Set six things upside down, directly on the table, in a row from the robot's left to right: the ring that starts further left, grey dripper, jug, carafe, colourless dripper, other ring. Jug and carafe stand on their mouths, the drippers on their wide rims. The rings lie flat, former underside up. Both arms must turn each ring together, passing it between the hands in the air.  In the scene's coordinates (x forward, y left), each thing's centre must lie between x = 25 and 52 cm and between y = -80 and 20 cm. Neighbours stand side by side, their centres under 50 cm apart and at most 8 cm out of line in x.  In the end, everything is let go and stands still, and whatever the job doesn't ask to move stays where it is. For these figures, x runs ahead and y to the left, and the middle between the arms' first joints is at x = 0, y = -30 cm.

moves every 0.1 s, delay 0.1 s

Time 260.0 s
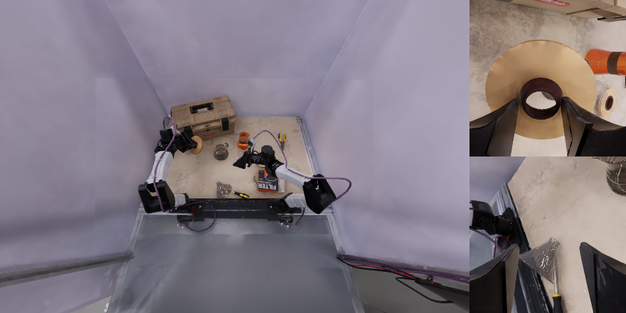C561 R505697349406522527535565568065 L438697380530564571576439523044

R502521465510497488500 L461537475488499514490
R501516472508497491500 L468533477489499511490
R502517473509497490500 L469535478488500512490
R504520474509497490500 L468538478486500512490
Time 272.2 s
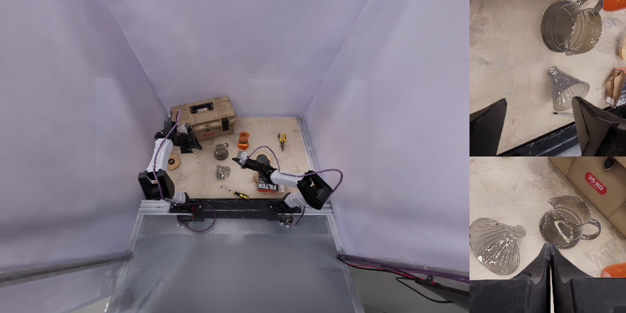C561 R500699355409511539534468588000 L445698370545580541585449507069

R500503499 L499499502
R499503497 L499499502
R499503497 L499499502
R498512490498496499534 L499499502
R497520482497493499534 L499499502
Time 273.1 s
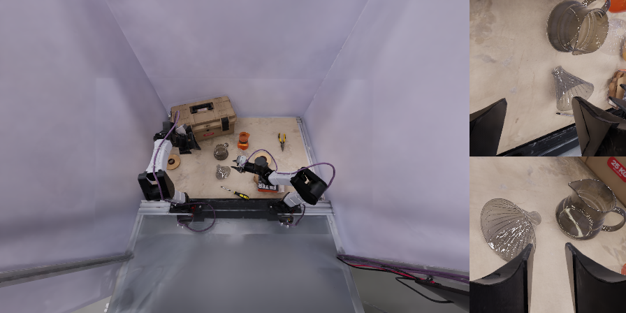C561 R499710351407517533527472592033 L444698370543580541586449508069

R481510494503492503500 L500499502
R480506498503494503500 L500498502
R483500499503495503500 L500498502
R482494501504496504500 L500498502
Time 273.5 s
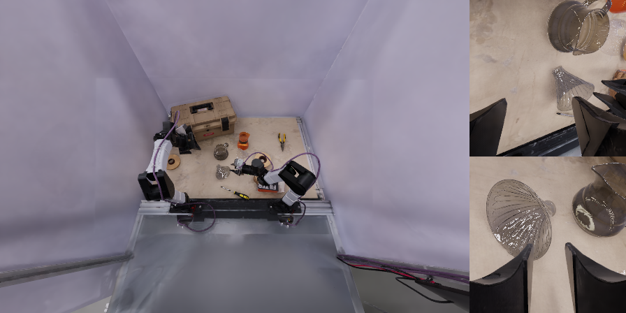C561 R496720350406520528522474594033 L443698370543580541586449508069

R482490502505497505500 L500499501
R482492502504497504500
R484494502503497503500
R485494503503498503500
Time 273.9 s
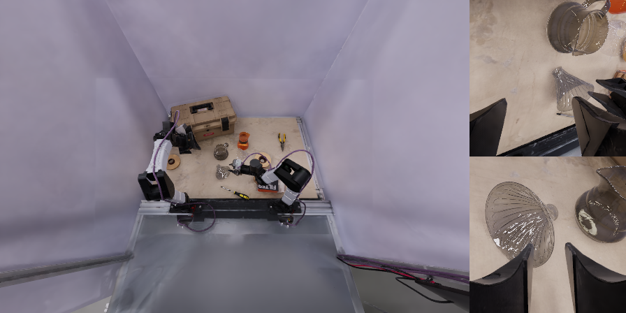C561 R494721351405518526521473594033 L443698370543580542586450508069

R485494503503498503500
R486495502503498503500
R487494501503498502500
R488493501503498503500
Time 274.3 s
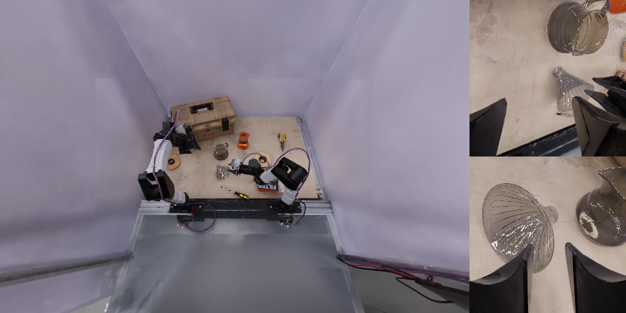C561 R492722352405518526521473594033 L443698370543580542586450508069

R489491501503499503500
R490492501502499502500
R491492500502499502500
R491491500502499502500
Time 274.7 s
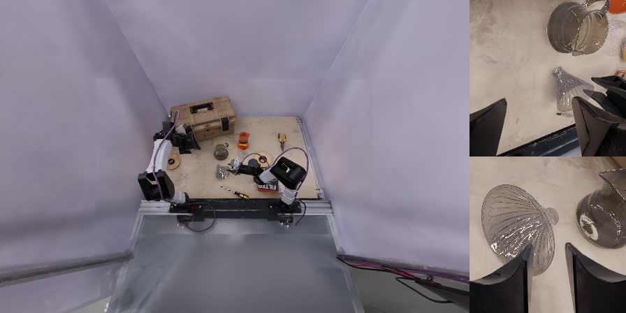C561 R491722352405517526520472594033 L443698370543580542586450508069

R491492500502499502500
R493493501
R496496501
hold
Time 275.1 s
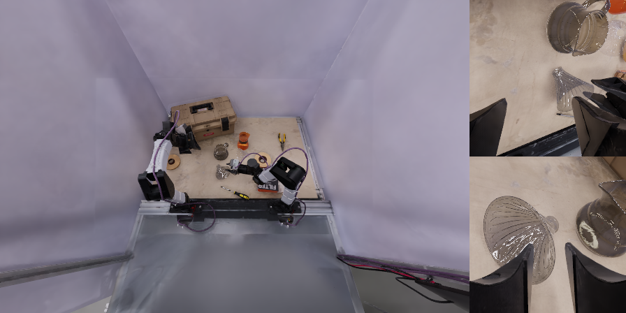C561 R489720352404515525520471594033 L443698370543580542586450508069

hold
hold
R500500500500500500466
R500500500500500500466
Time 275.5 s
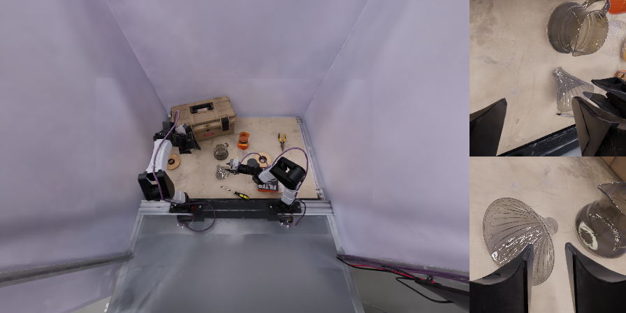C561 R489720352404515525520471594027 L443698370543580542586450508069

R500500500500500500478
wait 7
R500495500
R500489500
R502475498501499501496 L506496501499500498500
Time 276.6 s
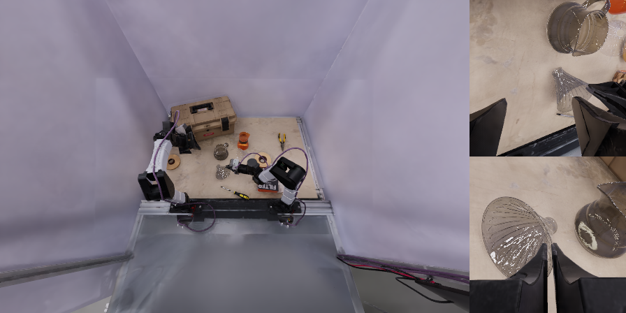C561 R489720352404515525520471594004 L443698370543580542586450508069

R504461495502498502496 L512492501499500496500
R503462495503498502496 L512492501499500496500
R507457492506496504496 L520485503498500493500
R510460488508495504496 L527479503497499490500
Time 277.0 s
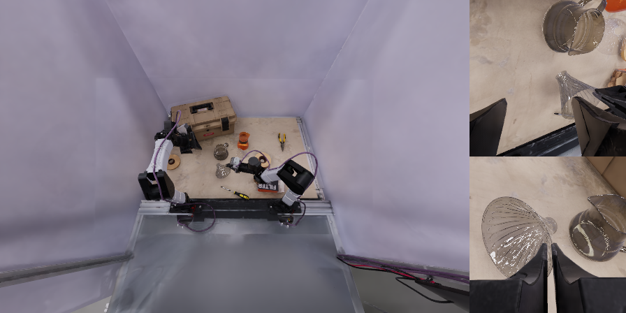C561 R490712351404513525520470593004 L445697370544580541586449507069

R514461485509493504496 L535475503496499487500
R520452488514493506496 L545469501494499484500
R526450491518492507496 L551465500491499481500
R532453503521494505496 L555461501490499479500
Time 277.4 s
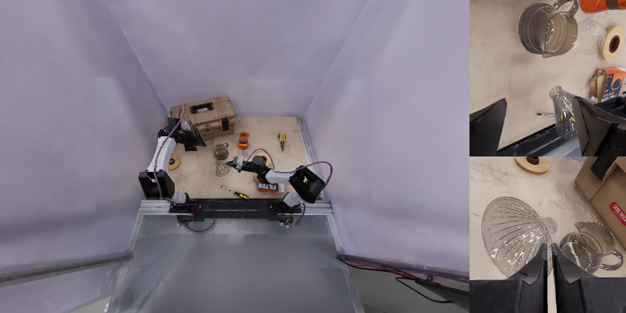C561 R492697348402504520517461590004 L455691373551576540581442507069

R534456510523496504496 L556459500489499478500
R534457513524497502496 L555459499488499478500
R534455513525497502496 L554457499488499478500
R531454511524497501496 L550460499489499480500
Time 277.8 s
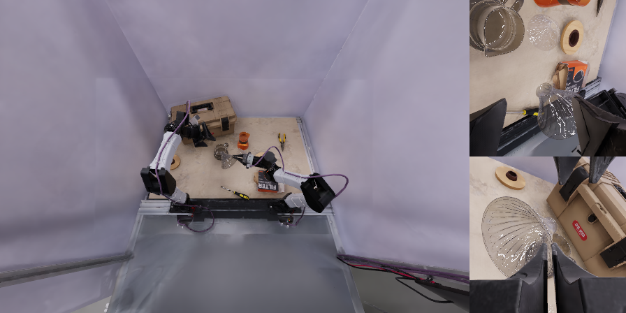C561 R502683353402494519519444580004 L471680374564569535571430510069

R528452510523497502496 L545462499490499482500
R521460505519497501496 L536468500492499484500
R517470503515498500496 L529472501493500487500
R511480501511498500496 L520479501495500489500
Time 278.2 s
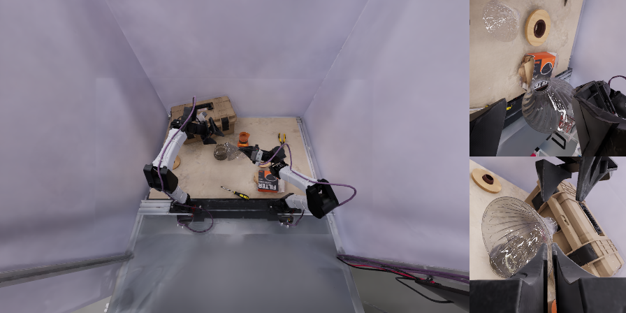C561 R510671357402488516520429567004 L484672374573562530560422515069

R509485500508499500496 L515483501496500492500
R506489500505500500496 L509487500497500494500
R506490501504501500496 L506489500499500495500
R505490501504501500496 L504490500500501496500
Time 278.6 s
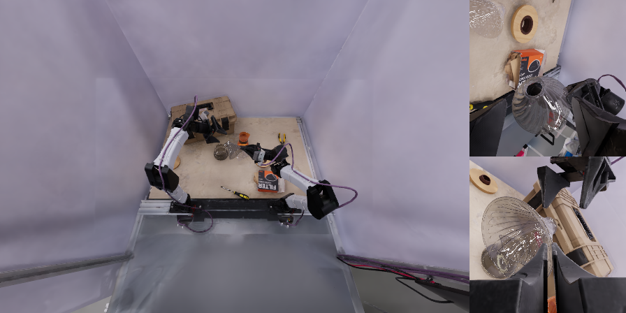C561 R511669357402488513518425564004 L488669375575559529556419519069

R505490501503501500496 L504492499500501496500
R505491502503501500496 L503492499500501496500
R506492502 L503493499500501497500
R505494502 L503493499
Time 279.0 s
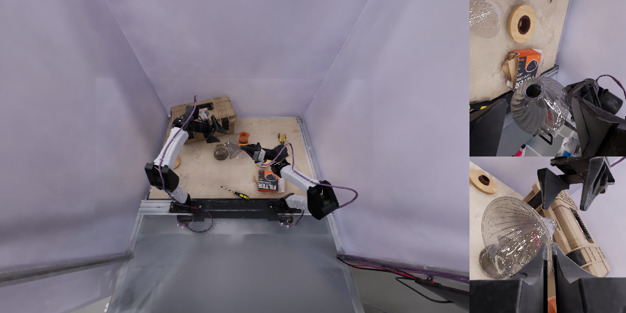C561 R511667357402487513518424562004 L488668375576558529555419519069

R503497501 L502495499
L501496500
hold
hold
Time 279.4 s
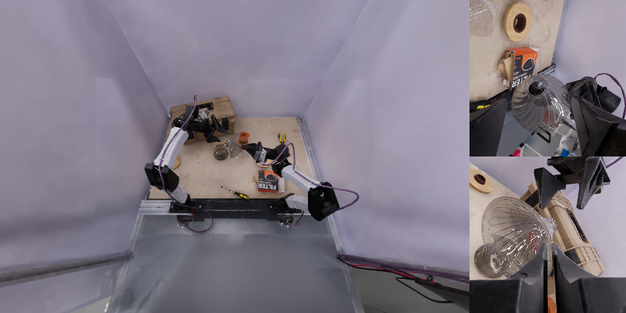C561 R512666357402487513518423561004 L489667375577557528553418519069

hold
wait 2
L504509501497501498500
L507516501494501497500
L507518501494501497500
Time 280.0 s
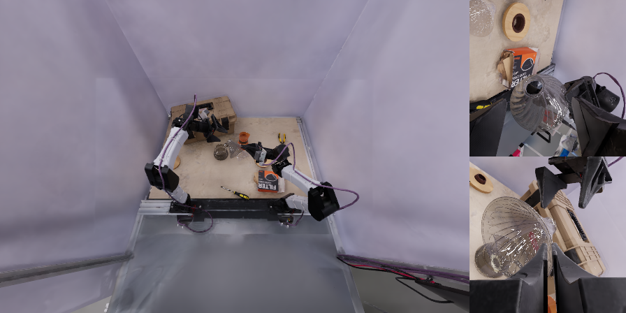C561 R512666357402487513518423561004 L489666375578556528553417518069

L510521499494501498500
L511519498496500499500
L512516497
L510514498
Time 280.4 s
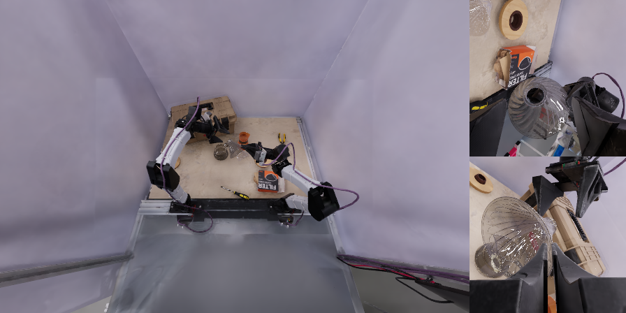C561 R512666357402487513518423561004 L492670375580555525551416520069

L507512499
L506511500
L505513500
L505513500499498502500
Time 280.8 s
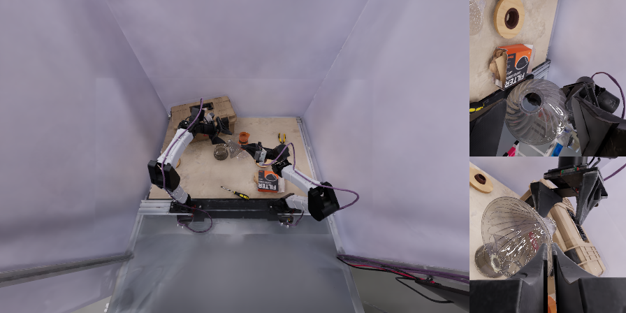C561 R512666357402487513518423561004 L496671375581553524550415520069

L503513501499498503500
L500512501499497503500
L498513502499497503500
L497513503499497503500
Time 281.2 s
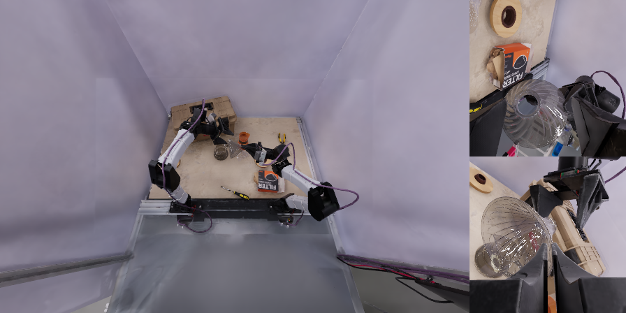C561 R512666357402487513518423561004 L498671374582553523549415519069

L497513502498497503500
L496513502498497504500
L497511501498497503500
L497507501499498502500
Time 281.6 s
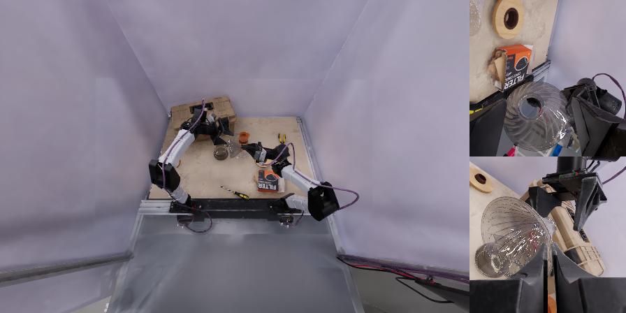C561 R512666357402487513518423561004 L497672375581554524550416521069

L498504500
hold
L500498500
L500498499
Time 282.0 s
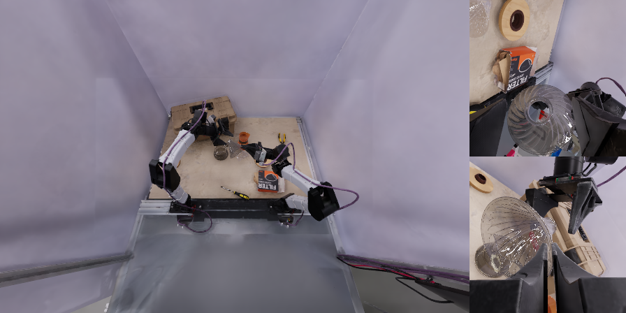C561 R512666357402487513518423561004 L497675375579556525551417522069

L500498499
L500498499
L500498499
L500497499
L500497499
L500498499
L500498499
L500498499
L500498499
L500498499
L500498499
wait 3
